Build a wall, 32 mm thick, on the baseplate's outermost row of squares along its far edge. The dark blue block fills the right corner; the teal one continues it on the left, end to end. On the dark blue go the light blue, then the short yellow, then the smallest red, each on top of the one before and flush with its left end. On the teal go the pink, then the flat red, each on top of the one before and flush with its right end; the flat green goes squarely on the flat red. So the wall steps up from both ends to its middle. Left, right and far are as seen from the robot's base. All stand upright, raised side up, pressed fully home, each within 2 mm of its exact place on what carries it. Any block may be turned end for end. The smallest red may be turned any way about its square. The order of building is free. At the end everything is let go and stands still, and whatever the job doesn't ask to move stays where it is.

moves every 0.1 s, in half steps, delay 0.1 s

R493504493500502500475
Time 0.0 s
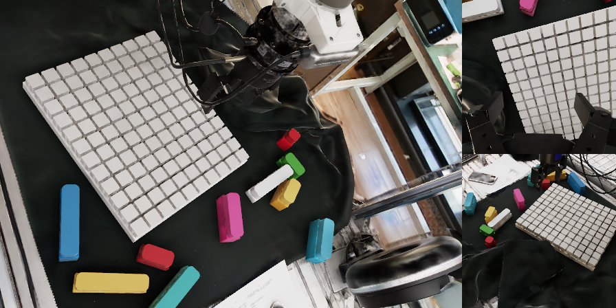C556 R559641342500600501588500547086

R484508486500502500475
R461522465500506500475
R440534446500510500490
R411552419500516500490
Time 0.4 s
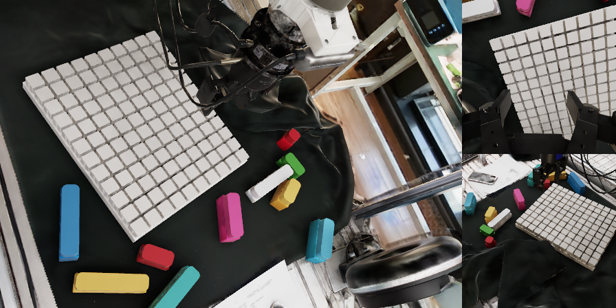C556 R556642339500600501589500546061

R389564400500520500500
R372574385500522500500
R361582375500524500500
R356584371498524501500
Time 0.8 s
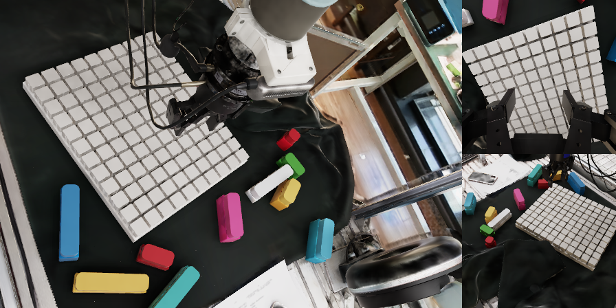C556 R543650327500600501593500538061

R352586369498526501500
R351586367498526501500
R351588367498526501500
R361584375500524500500
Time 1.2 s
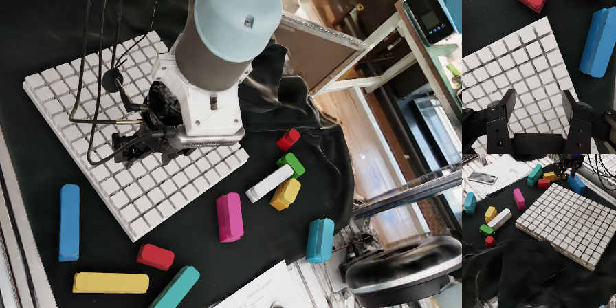C556 R525660311500600501596500528061

R369582384500522500500
R387574401500518500500
R406566415500516500500
R430552438500512500500
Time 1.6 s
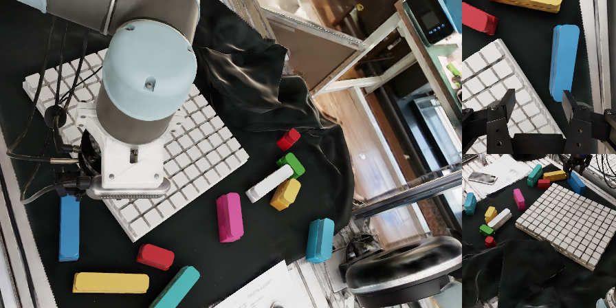C556 R510670298500600501598500519061

R449542454500510500500
R470528472
R482516483
R491508489
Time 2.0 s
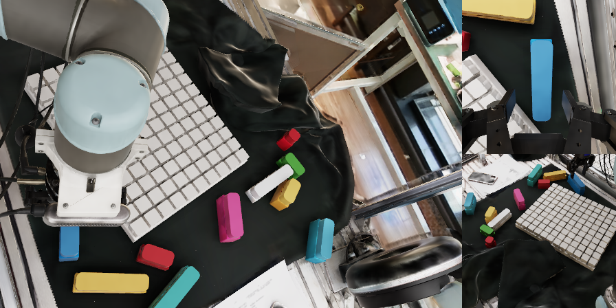C556 R505675293500600501599500515061

R496504493
R498502497
hold
hold
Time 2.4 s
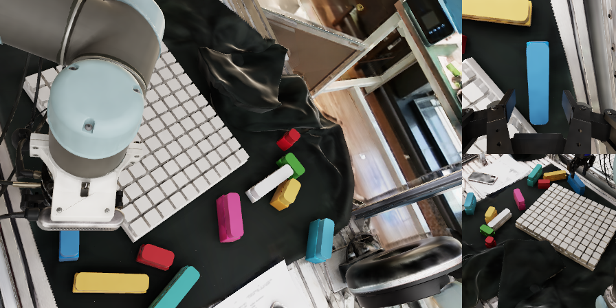C556 R504675292500600501599500515061

hold
R501508497
R503516498498498501500
R505526497
R506538498
R506544498
R504548500
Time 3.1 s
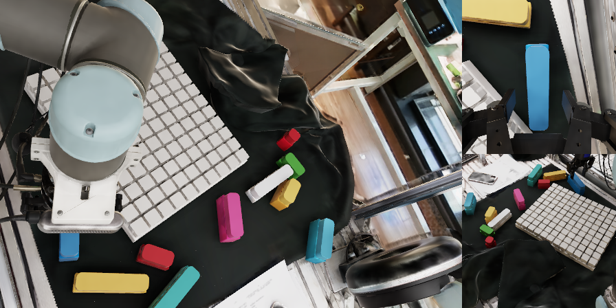C556 R504678292499600500599501515061

R503550501
R503552501
R502546503
R502540503
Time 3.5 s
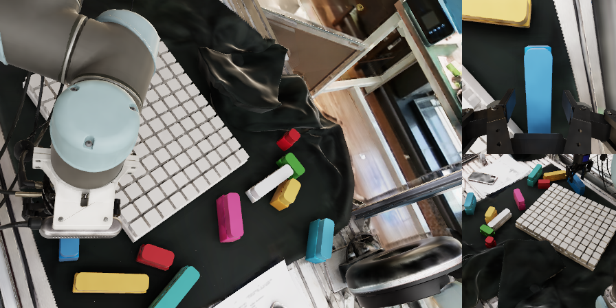C556 R504684291499600500599501515061

R502528503
R502520503
R502512503
R502508503
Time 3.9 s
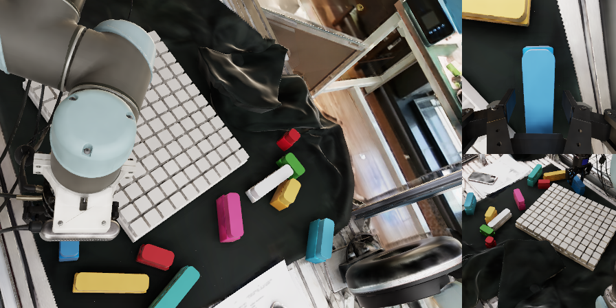C556 R504687291499600500599501515061

R501504502
R501504502
hold
hold
R501500502500498500460
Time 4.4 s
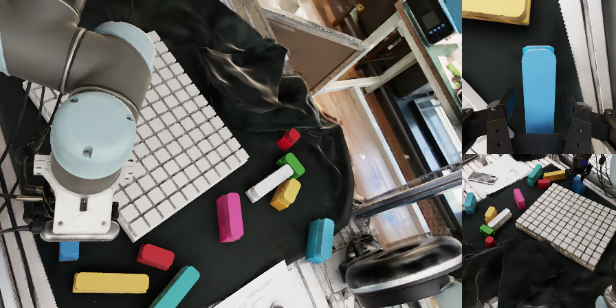C556 R505688292499600500599501516061

R501500502500498500460
R500500500500500500460
hold
R500498500500502500460
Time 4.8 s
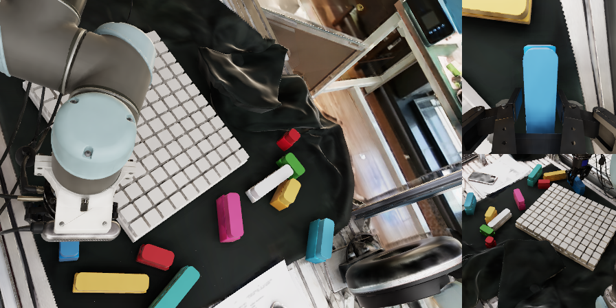C556 R505688292499600500599501516032

R500498500500502500467
R500498500500502500468
R500498500500500500468
hold
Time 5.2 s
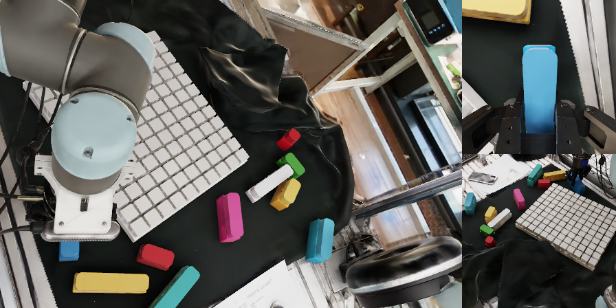C556 R505688292499600500599501515032

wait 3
R499490498
R499480498
R500462500
R500446500
R500448500
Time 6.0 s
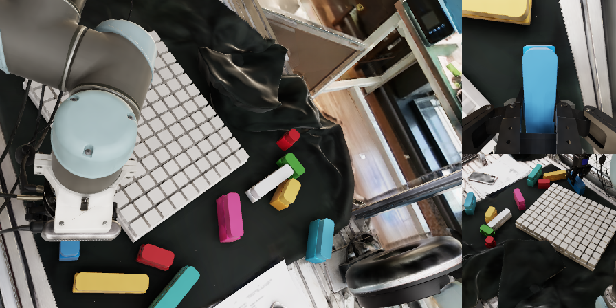C556 R505685292499600500599501516032

R500454500
R500468500
R500478500
R500486500
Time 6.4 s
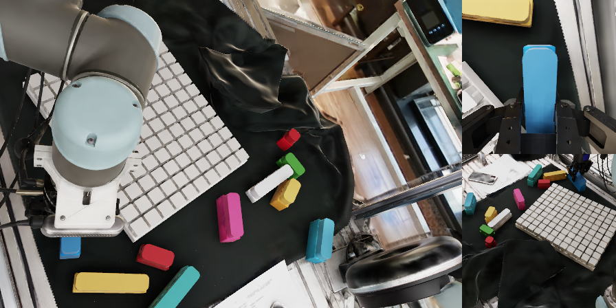C556 R505680292499600500599501516032

R500492500
R500496500
hold
hold
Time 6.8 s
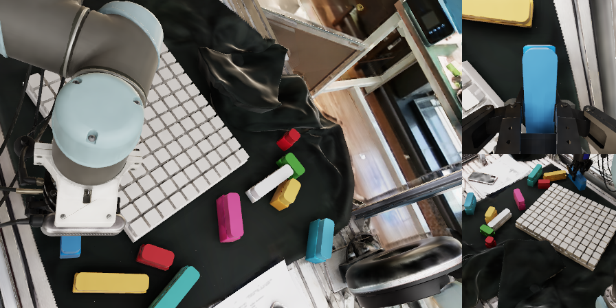C556 R505679292499600500599501516032

hold
R506494501500494500490
R510490501502486499490
R525484505502464499490
R538480507500444500490
R555478512500416500490
R569476515500394500490
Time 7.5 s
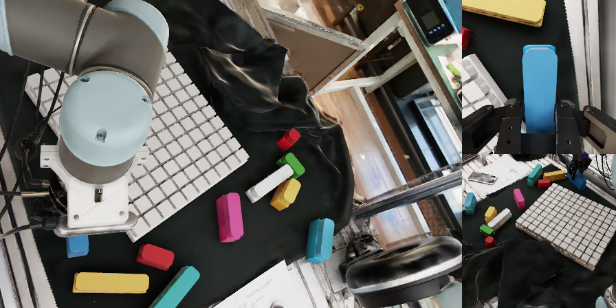C556 R508677292499600501595500532032

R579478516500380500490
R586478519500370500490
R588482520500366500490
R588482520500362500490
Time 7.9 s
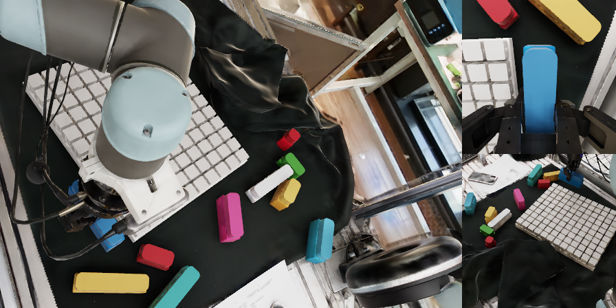C556 R517674294499600500567500574032

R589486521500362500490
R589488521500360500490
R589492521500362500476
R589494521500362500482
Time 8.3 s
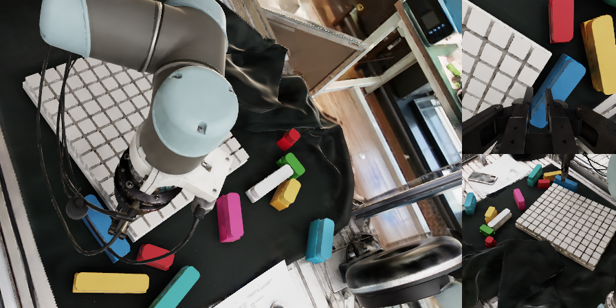C556 R528673297499600500515500599002

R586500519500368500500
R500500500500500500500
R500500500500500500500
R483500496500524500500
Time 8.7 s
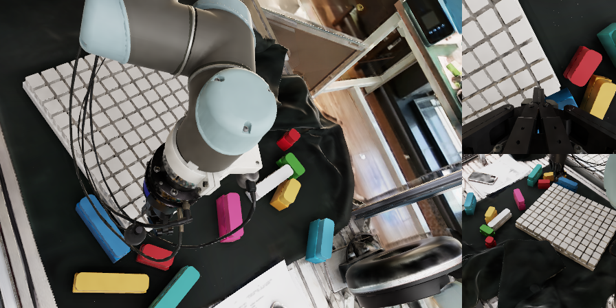C556 R535672298500600499476501597000

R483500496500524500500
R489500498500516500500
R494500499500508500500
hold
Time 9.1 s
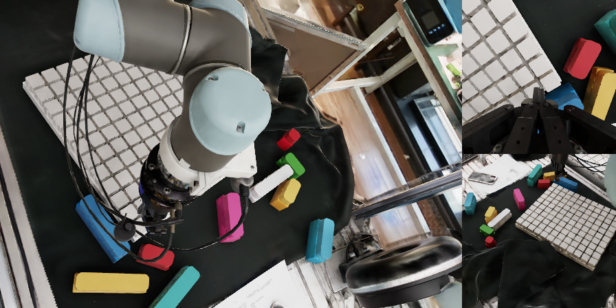C556 R534672298500600499485501599000

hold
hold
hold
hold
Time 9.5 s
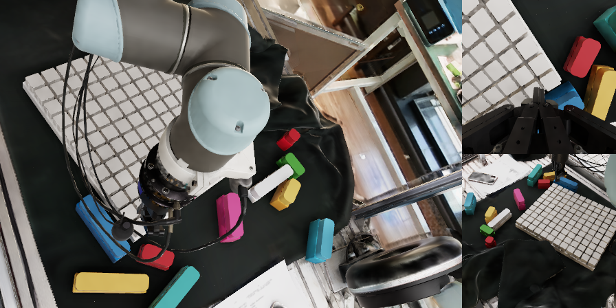C556 R533672298500600499486501599000

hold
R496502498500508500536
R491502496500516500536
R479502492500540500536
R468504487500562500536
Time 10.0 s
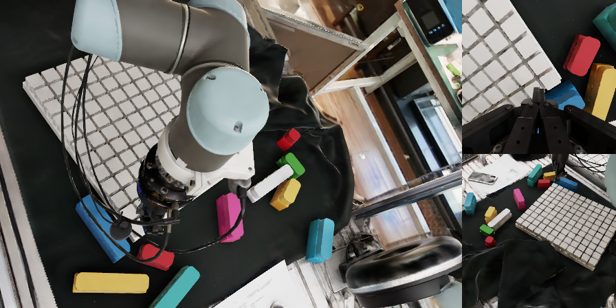C556 R533672298500600499491501600015

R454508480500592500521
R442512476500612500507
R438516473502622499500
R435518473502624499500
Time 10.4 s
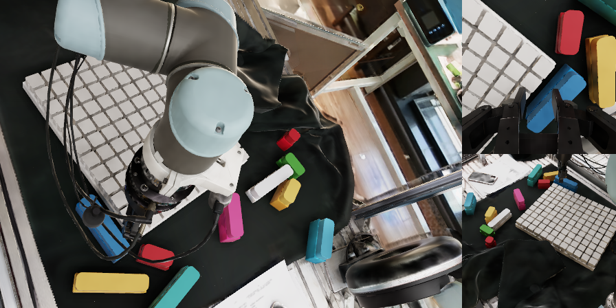C556 R527672295499600499529501596036

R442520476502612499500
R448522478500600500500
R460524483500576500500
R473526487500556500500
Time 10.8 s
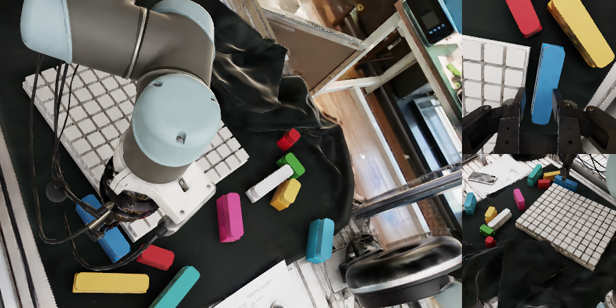C556 R520674292499600500569501573036

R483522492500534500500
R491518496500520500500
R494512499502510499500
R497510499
